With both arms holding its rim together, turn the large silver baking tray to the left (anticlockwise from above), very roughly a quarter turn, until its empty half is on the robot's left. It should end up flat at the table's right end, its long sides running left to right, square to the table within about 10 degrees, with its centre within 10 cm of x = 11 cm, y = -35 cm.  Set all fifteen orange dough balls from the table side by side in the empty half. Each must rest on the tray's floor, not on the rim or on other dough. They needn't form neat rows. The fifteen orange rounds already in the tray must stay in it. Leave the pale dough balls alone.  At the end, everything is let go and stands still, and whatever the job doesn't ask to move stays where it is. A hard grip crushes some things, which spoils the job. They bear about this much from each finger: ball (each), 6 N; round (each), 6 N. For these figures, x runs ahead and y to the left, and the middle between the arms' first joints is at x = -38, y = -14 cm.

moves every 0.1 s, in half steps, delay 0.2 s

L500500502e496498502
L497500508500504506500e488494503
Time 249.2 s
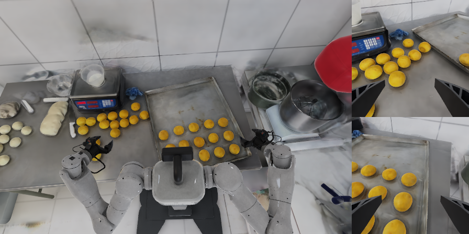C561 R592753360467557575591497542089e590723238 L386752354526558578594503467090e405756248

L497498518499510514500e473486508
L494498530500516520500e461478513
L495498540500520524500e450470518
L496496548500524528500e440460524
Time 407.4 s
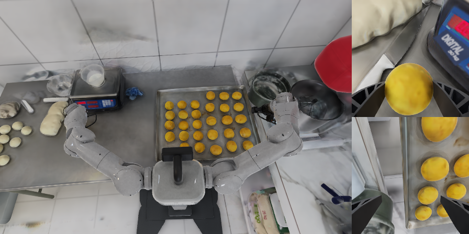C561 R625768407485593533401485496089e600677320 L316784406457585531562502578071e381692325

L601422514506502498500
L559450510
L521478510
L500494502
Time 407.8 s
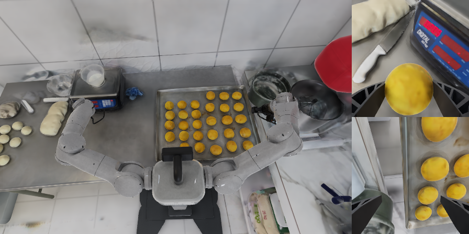C561 R625768407485593533401485496089e600677320 L335771407458585532562501578071e378684315

L500496504
L500496504
L500496504
L502496504
L502496502
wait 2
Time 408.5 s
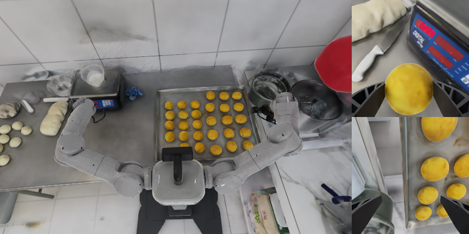C561 R625768407485593533401485496089e600677320 L336770407458585533562500578071e378683314

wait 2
L501496508e504498506
L510480533500508506500e514490523
L527462566501518512500e529478544
L553452600503528516500e545474564
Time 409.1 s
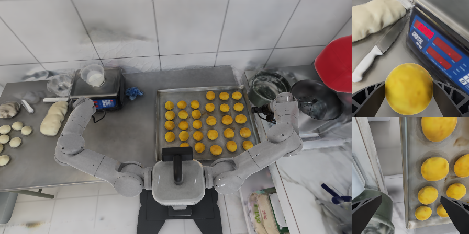C561 R625768407485593533401485496089e600677320 L336769409458584534563500578071e379682315

L587452625501536518500e562476581
L630462644501544516500e579484594
L679482656499550514500e594496603
L723512649495556512500e610512605
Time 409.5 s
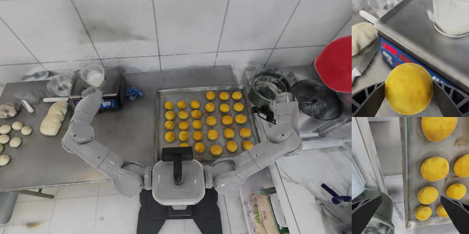C561 R625768407485593533401485496089e600677320 L350759431458579545578505563071e389678328

L769542633494560506500e621528599
L795570600492560501500e626542588
L812588564490558495500e625552574
L807598525487556491500e620558557
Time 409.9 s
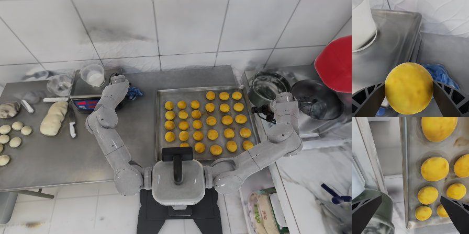C561 R625768407485593533401485496089e600677320 L397761460475578558595510528070e410681347

L779594495485550489500e607558540
L736582476487540489500e592554525
L681564468491528491500e569542515
L606542474494518496500e542526507
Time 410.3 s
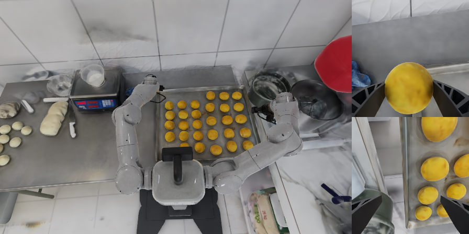C561 R625768407485593533401485496089e600677320 L456778465502583556599504491070e432690358

L543518489496508498500e516512503
L506504500
hold
hold
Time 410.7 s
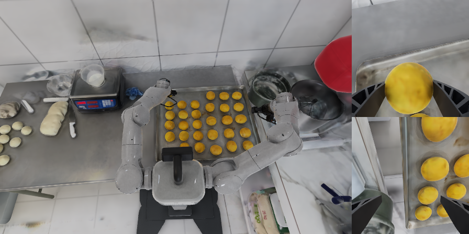C561 R625768407485593533401485496089e600677320 L475785461511585552598500480070e441696359

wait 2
L500512498
L500524498
L502532500
L500532500
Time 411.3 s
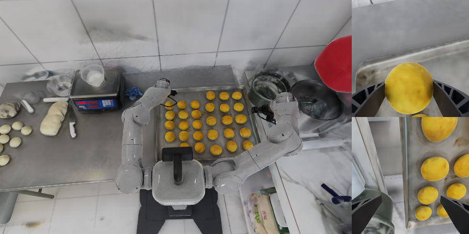C561 R625768407485593533401485496089e600677320 L475786461511585552598500480070e441697359

L500530500
L500530500
L500526500
L498522498
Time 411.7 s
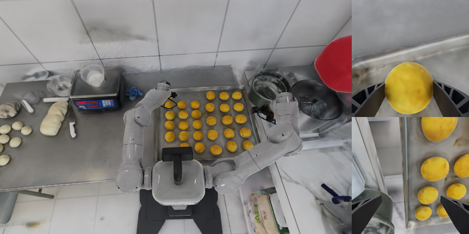C561 R625768407485593533401485496089e600677320 L475792461511585552598500480070e442701360

L498516500
L500510502502500500512
L500504502502500500512
L500476498500500500507e506476498
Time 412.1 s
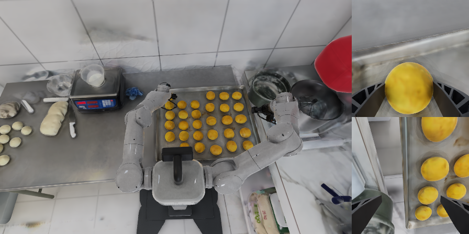C561 R625768407485593533401485496089e600677320 L475796461511585552598500480072e442703360

L498450498e500456496
L494424500
L489422491
L472418468
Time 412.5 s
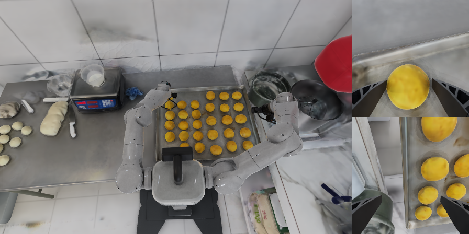C561 R625768407485593533401485496089e600677320 L475790460511585552598500480081e442697359

L462416449
L453414438
L451414434
L467446459e444454466
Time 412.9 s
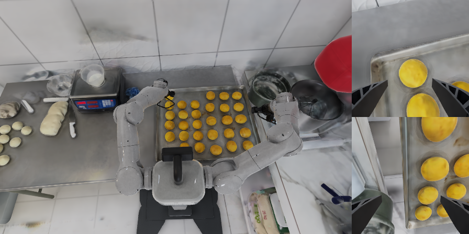C561 R625768407485593533401485496089e600677320 L470775452511585552598500479081e434682355

L487476491e471490488
hold
L498504496
L498502498
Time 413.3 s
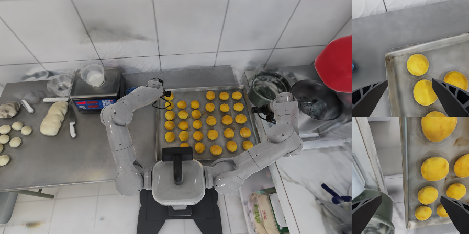C561 R625768407485593533401485496089e600677320 L465766445511584553598500480081e426672349

hold
hold
hold
hold
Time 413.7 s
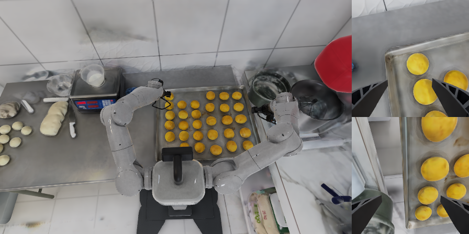C561 R625768407485593533401485496089e600677320 L465766445511585552598500480081e425672349

hold
hold
hold
hold
